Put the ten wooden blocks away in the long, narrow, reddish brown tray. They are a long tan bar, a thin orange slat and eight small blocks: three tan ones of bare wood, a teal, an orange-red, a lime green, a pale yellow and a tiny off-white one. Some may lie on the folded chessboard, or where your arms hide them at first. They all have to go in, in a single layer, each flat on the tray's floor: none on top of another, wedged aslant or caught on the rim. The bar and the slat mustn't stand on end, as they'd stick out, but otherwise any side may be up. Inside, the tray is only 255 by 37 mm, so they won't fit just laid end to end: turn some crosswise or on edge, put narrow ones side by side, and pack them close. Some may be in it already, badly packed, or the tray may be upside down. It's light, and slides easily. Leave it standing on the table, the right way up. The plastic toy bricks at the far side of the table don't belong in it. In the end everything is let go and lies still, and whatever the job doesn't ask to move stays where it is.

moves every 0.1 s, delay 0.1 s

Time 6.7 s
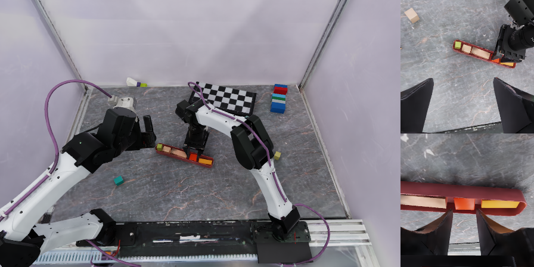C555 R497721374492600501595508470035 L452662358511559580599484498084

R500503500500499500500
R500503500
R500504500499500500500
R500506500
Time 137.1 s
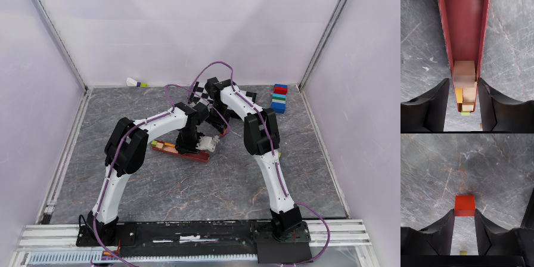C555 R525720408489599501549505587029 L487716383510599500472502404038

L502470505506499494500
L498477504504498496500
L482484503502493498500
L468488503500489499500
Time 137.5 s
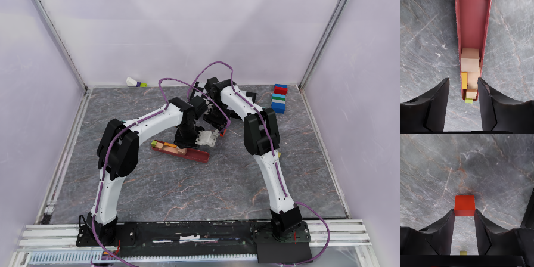C555 R525720408489599501549505587029 L488707384515599506473510404038

L467491503499489500500
R500497500 L460493502498487500505
R500495500501500500490 L459497501498486501505
R500492500 L453502497496485502500
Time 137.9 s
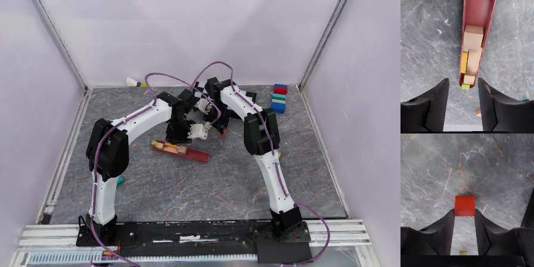C555 R525720408489599501549505587029 L477701386516598509485512402043

R500492500 L464503497496488502500
R500490500502500500490 L463503499497487501500
R500488500 L462504498497487501500
R499486500503500501490 L454505498496485501500
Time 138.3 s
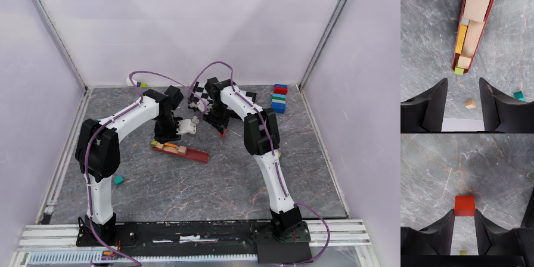C555 R525720408489599501549505587029 L466700386514599509496510401043

R500486500503500501490 L464504499497488501500
R497481496503499501490 L463504500497487501506
R493475491504498501490 L463507497497487501506
R490470487504497502490 L456509496496485501505
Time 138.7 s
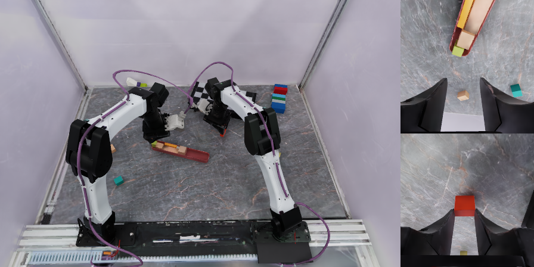C555 R525720407489599501549505587029 L454699387513599510510509401046

R490470490505498502490 L464508496496488501500
R482466486506496503490 L463507498497488500500
R478466480506496503490 L463509497497488500500
R475467472505495502490 L457511496496486500500
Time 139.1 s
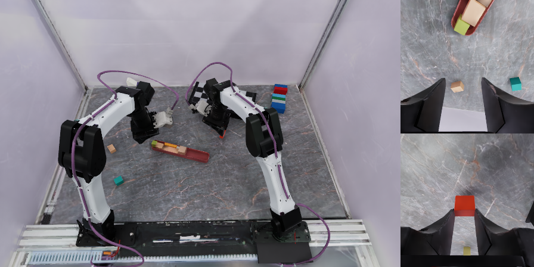C555 R523716401489599501546505588029 L442700387511599510523507403049

R478470480505496502490 L466510497497488500500
R477472479505496503490 L465511498497488500500
R478475477505497503490 L466512498497488500500
R478478468504496502490 L459514498497486499500
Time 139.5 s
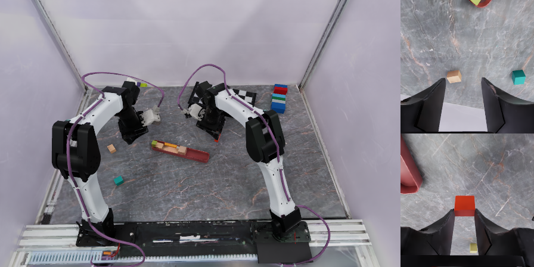C555 R518712394488599501542504591029 L431701388510599510535506406049

R480477477505497502490 L467513498497489499500
R477479478506496503490 L467516498497488499500
R479482481506497503490 L472518499497490499500
R482486479504498503490 L472521500497490499500
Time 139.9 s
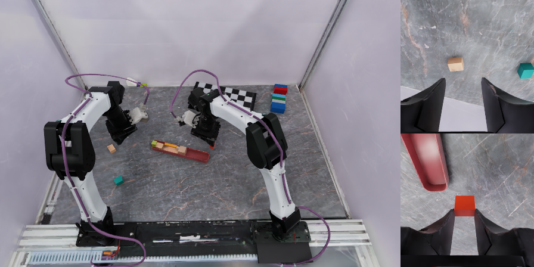C555 R512710384488599500537504593029 L419701387508599510547505412049

R481485481504497503490 L472522500497490499500
R485484489505499503490 L480522499496493499500
R488486493505499503490 L487526498495495499500
R490488494505500503490 L491528498495496499500
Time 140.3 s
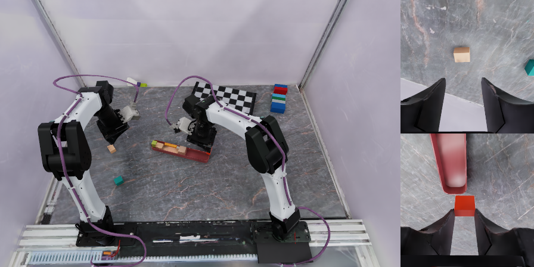C555 R508711377487599500534504594029 L410702388507599512554506416049

R490490494504500503490 L490528499495496499500
R490489494504499503490 L489527498496495499500
R490488496505499503490 L489526498496495499500
R491488497505499503490 L491526498496496499500
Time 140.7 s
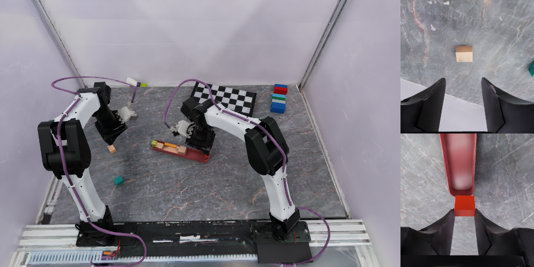C555 R507712375488599500533505594029 L408704388507599511557505418049

R492486498505500503490 L493525497496497499500
R492487500504500503490 L496526497495498499500
R493489501504500503490 L497527496495498499500
R494489501504500502490 L498526496495498499500
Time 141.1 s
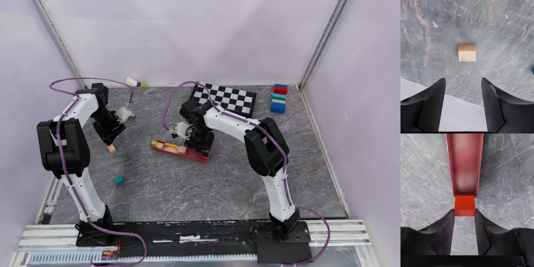C555 R506713374487599500532504595029 L406705388507599512559505419049

R495488501504500502490 L498524496496498499500
R495487501504500502490 L498522496496498499500
R495487502504500502490 L498521496496499499500
R495486502504500502490 L498520496496499499500
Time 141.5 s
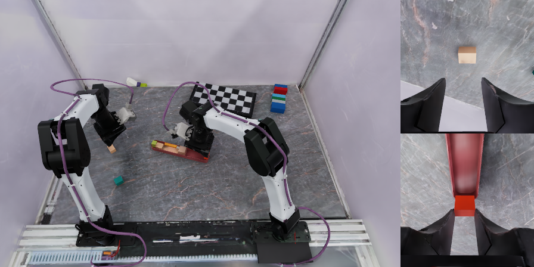C555 R506714374487599500532504595029 L406706388507599511559505419049

R495486502504500502490 L498520496496499499500
R495486502504500502490 L499518496496499499500
R496489502503500502490 L500512497497499499500
R498493502 L501504500
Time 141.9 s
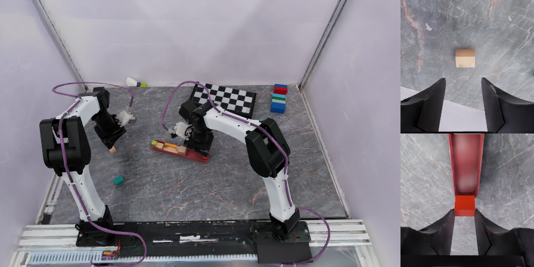C555 R505711374486599502532503595029 L405711387507599508560502420049

R499497502
R499500502
R499500502
R499500502
R499500502
R499500502
hold
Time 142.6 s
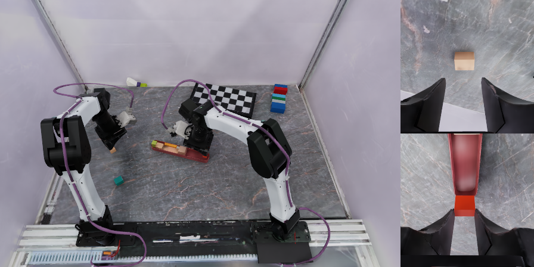C555 R505710374485599504532502595029 L405712387508599507560501420049

hold
hold
R501502500
R501502500
R501502500
R501502500
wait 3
R500504500 L500501501
R500506500 L500503502
R499509500499500499490 L501506502
R499512501 L501509501
R499512501 L502510501
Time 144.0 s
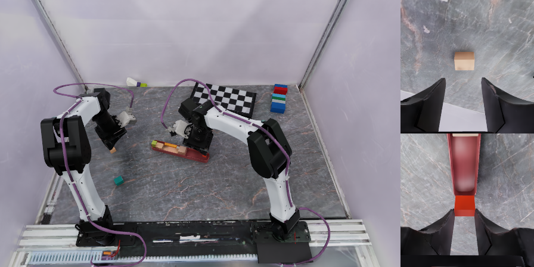C555 R504710374484599504532501595029 L405712387508599508560501420049

R499513502 L502512501
R499513501 L502515499500501500500
R499512501 L502516498
R500511500 L502519497
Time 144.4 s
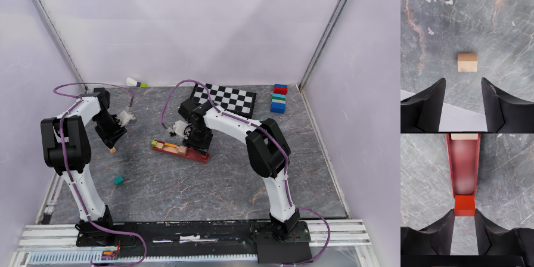C555 R504711375484599504532501595029 L405713388508599510560503420049

R501510499 L502519497
R502510498 L502518497
R502510498 L502519496
R502509498 L502519496
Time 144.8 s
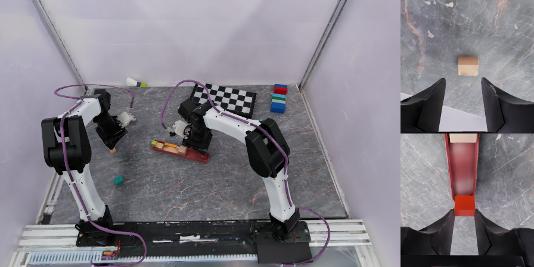C555 R503711375484599504532501595029 L405714389508599510560504420049

R503508497 L502519496
R503506497 L503518495
R503503497 L502516495
R501501499 L502514495
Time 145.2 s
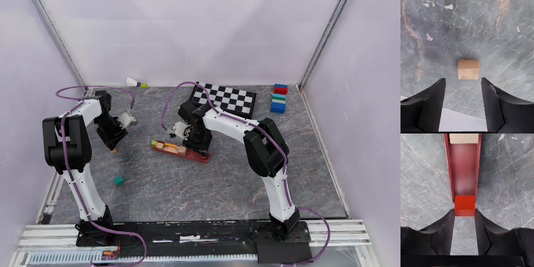C555 R504713375485599503532502595029 L405716389508599510560504420049

L502513495
L502513495
L502513495497501500500
L502511495
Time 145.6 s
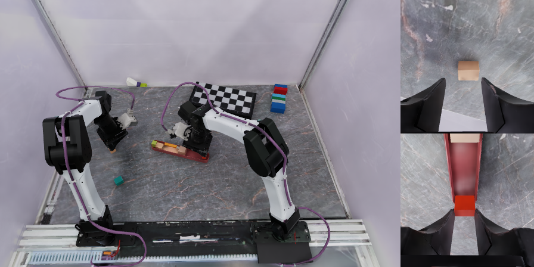C555 R504714375485599503532502595029 L405717388508599510560503420049

L501507497
L501502499
hold
hold
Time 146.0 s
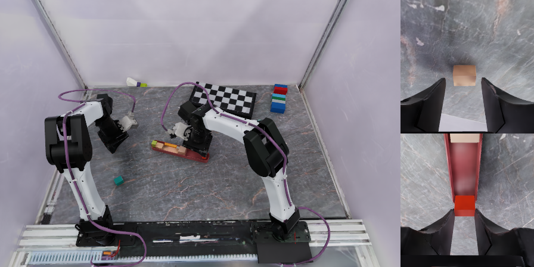C555 R504714375485599503532502595029 L406720387508599508560501420049

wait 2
R500501500499500499490
R501503499
R501506499498500498490
R502507499498500497490
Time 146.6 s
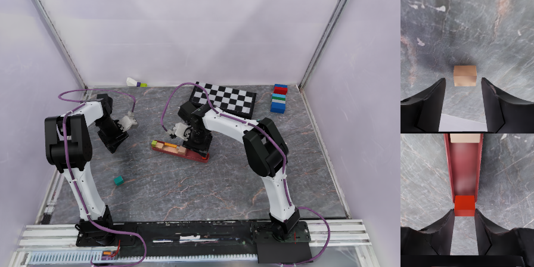C555 R504715375486599503532502595029 L406720388508599508560502420049

R501505499
R501505499
R501504499499500498490
R501502499
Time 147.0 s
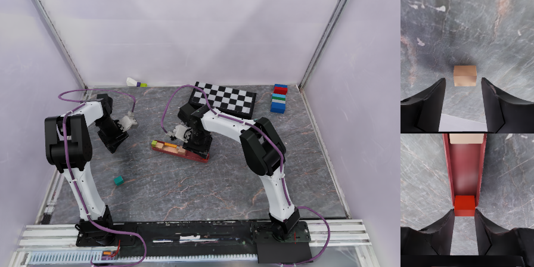C555 R504717374488599501532503595029 L406720388508599508560502420049

R501504499
R501506498498500498490
R501505498
R501504499
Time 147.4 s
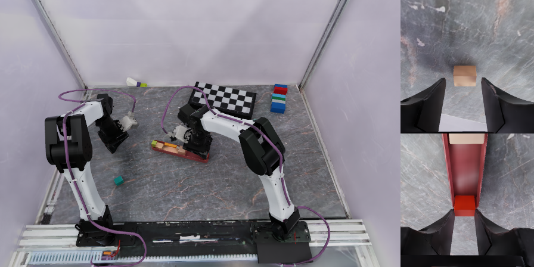C555 R505718374489599500532504595029 L406720388508599508560502420049

R502501499
R504499500
R505499500498500499490
R506499499
R505499498
R505499498
R505499498
R505499498
R505499498
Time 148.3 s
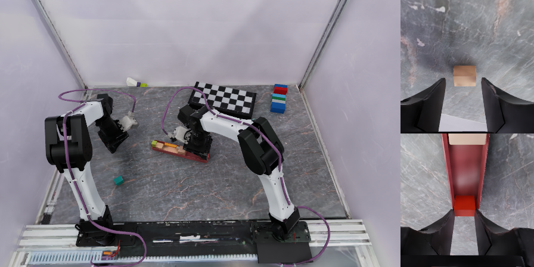C555 R505719374489599499532504595029 L406720388508599508560502420049

R503499498
R502499498
hold
hold
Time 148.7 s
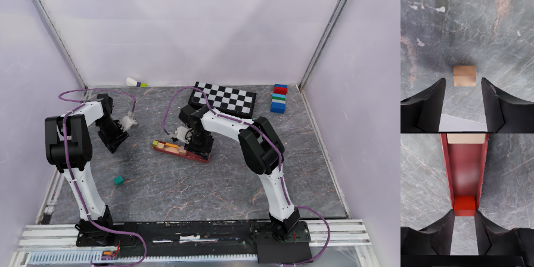C555 R506719374490600498532505594029 L406720388508599508560502420049

hold
hold
hold
R499499500500500500514 L499499500501500500471
R499499500500500500509 L499499500500500500471
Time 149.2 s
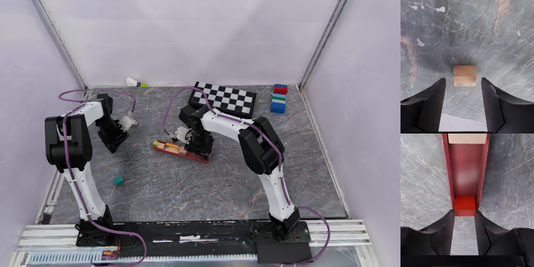C555 R507719374491600498532505595029 L406720388508599508560502420045

R499499501500500500507 L499499500500500500479
R498499501 L500499500500500500491
R497500502 L499499500500500500491
R497500502 L499499501501500500491
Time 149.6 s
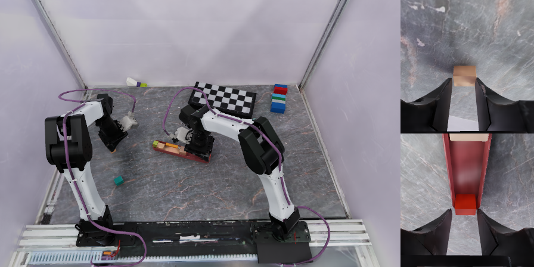C555 R507719373491600497532505595038 L406720388508599508560502420030

R498499503 L499499501
R497492504503500502500 L499496502
R495484505505500503500 L499492502503500500490
R494477506506500505500 L500489502503500500490
R494469507508500506500 L501487503504501500490
R497467508508501507500 L513483501504504500490
R500466507508501507500 L524480499503507500490
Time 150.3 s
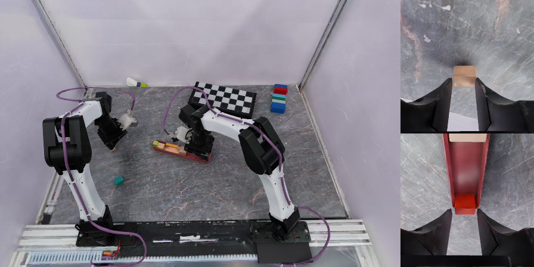C555 R506717374490599499532504595038 L406716389507599512560505420030

R510468506506502505500 L537481496502511500490
R519472504505502504500 L544483493500513500490
R528475502503502502500 L544486491499513500490
R539479499502502501500 L543490489498513500490
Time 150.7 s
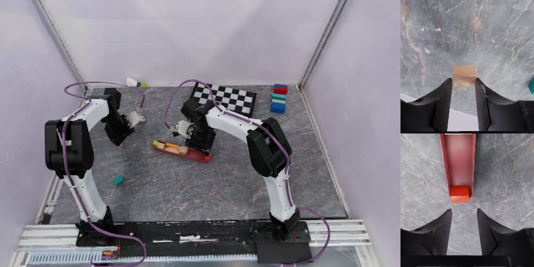C555 R508711376486599504533501594038 L417710389509599514550508414030

R544482496501502500500 L542491490498513500490
R548485494500502500500 L543490491498513500490
R535488494 L530492494499508500490
R534490494499501500500 L531491497500508500490
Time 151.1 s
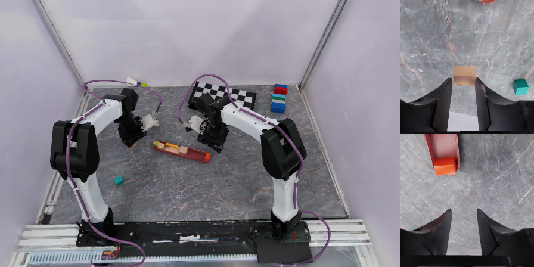C555 R521706377487599505538500593038 L431708386511599510536506407030

R535492494 L534489500501509500490
R543493492498501500500 L542487500502511499490
R534493492 L534489502502508499490
R535493493500501501505 L534492500501508500490
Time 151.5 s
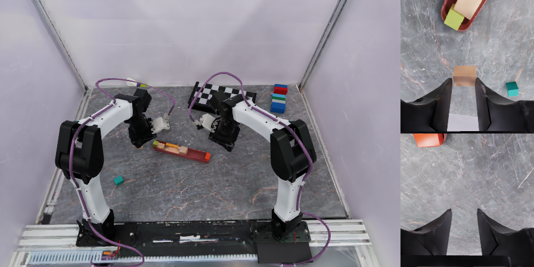C555 R534705378488599504541501591038 L444705384512599509522506403031

R534495493500500501505 L534494500500508500490
R541497491499500500500 L542494499500510500490
R532496494 L535498500500508500490
R534497494500501501500 L535503498498509501490
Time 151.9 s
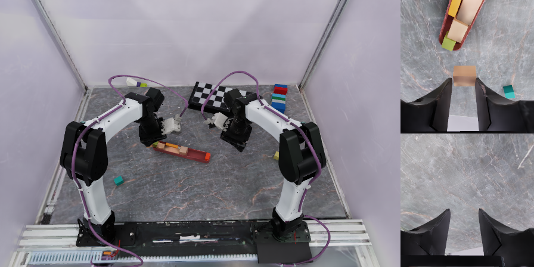C555 R543705378489599503543502590042 L454702383514599510514508401031

R534499492499500501500 L534507498497509502490
R541501491499500500500 L541507498497511502490
R531499493 L534507499498508501490
R532500493500500500500 L535508497498509501490
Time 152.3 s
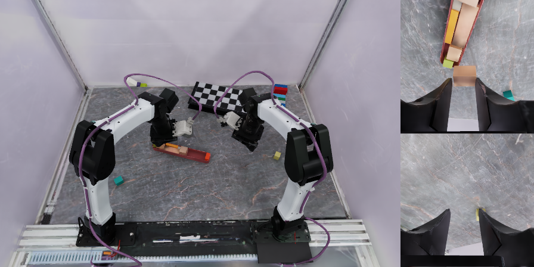C555 R554705378489599503546503589042 L465701382514599508503507400031

R532502493499500500500 L535508498498509502490
R540504492 L543508499498512501490
R532503492 L535509499498509501490
R530505492500500501500 L534512496498510502490
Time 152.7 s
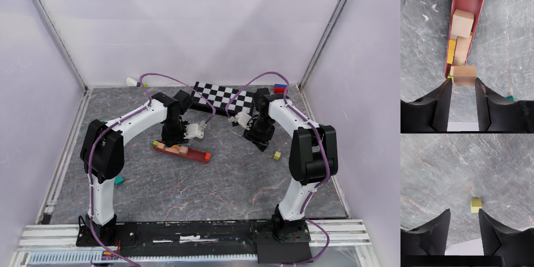C555 R568706379491600502550503587042 L479701381515599506491508401031

R525505493500499501500 L530512497498510502490
R526506494 L533512500498510502490
R526505496501500501500 L532513500499510501490
R517505497 L523512499498508502490
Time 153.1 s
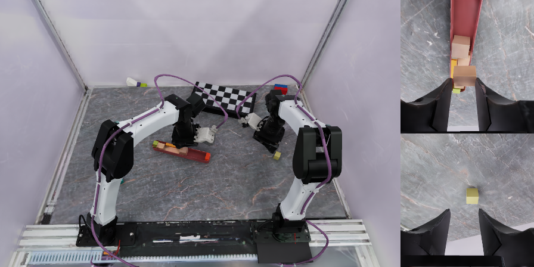C555 R575708378491600500550505586042 L486702380515599504483507402031

R511507497 L517513499498506502490
R508508498 L514513501498505501490
R508510497501499501500 L514514502499504501490
R508510497 L514515501499505501490
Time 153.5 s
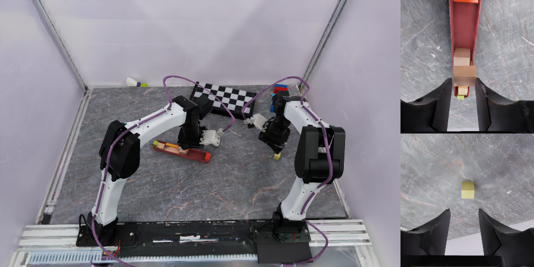C555 R580709378491600500550504587042 L491704379514599503477506403031

R507510498 L515515501499505501490
R506511497 L515514502499504501490
R504509498 L513512503499503500490
R502511497 L510513504
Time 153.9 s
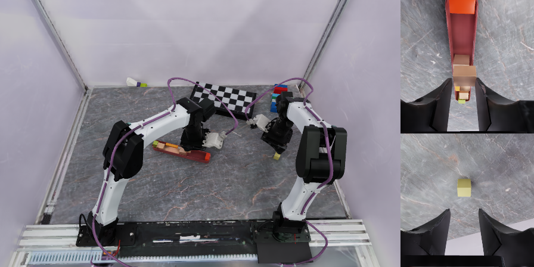C555 R582710378491600501550503586042 L494705379514599502475506403031

R500512497499500501500 L507515503
R499512496 L507514503
R499511496 L507514503
R499510495 L507514503
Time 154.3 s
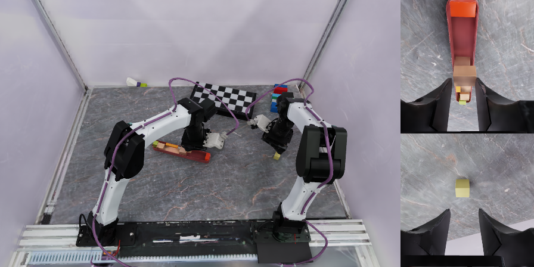C555 R582711378491600502550503587042 L494705379514599502474506404031

R499509495 L507514503
R499509495 L507514503
R499509495 L507514503
R499507496 L507512503
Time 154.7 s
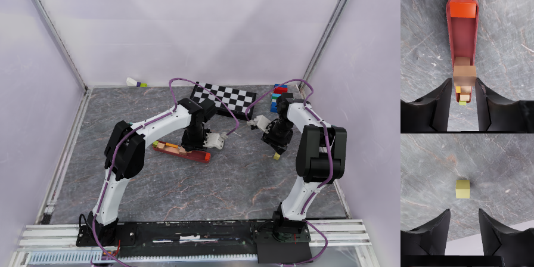C555 R582712377491600501550504587042 L495708379513599501474505404031

R499504499 L506506503
L505498503
L504494502
L503495501
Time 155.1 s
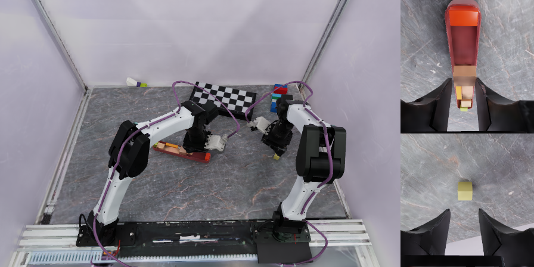C555 R582713377491600501550504586042 L496710380513599501473504404031

L501497499
L500497499
L499498499
L499498499
L499498499
L499498499
L499498499
L499498499
L499498499
L499498499
L499498499
L499498499
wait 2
R500503499 L498500500500500501490
R501505499 L497501501500500502490
R501508500 L496503501
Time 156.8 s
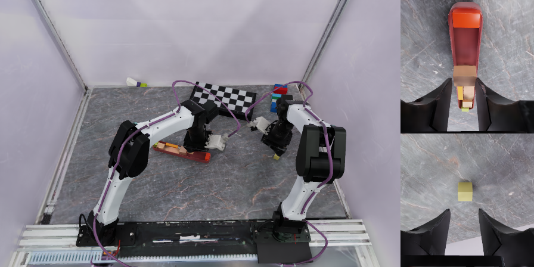C555 R582713377490600500550505586042 L496710380514599501473505404031

R501509502 L496505501500500503490
R501507504 L496505501
R500507505 L496507501500500503490
R500507505 L496509501500500503490
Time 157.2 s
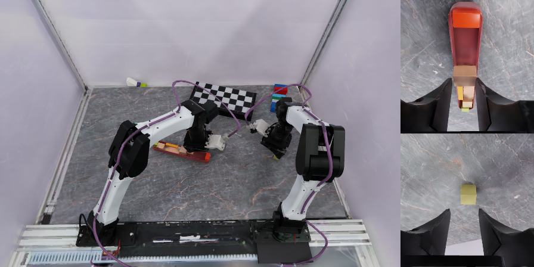C555 R582716376490599499550506586042 L496710380514599501473505404031

R501507505 L496510501
R500508505 L496511501500500503490
R500508505 L496512501500500503490
R500506505 L496513501500500503490
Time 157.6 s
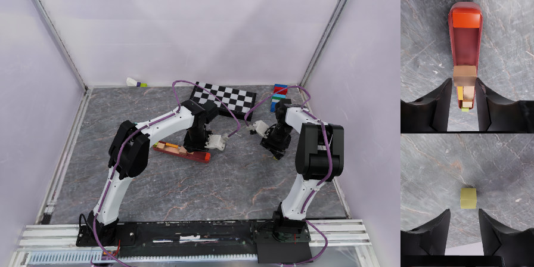C555 R582718376490599499550506586042 L496710380514599501473505404031

R500506505 L496512501
R500506506 L496512501500500503490
R500506505 L496512501500500503490
R500505505 L496512501500500503490
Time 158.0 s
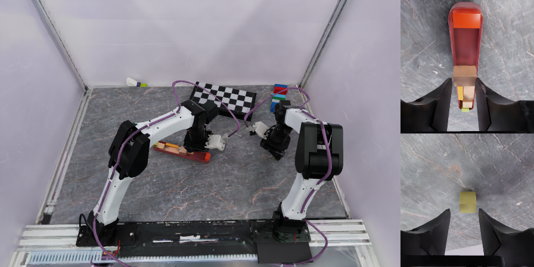C555 R582720376490600499550506586042 L496710380514599501473505404031

R500503504 L496511501500500503490
R500501505 L497509501
R500500504 L498507501
R500500504 L498507500
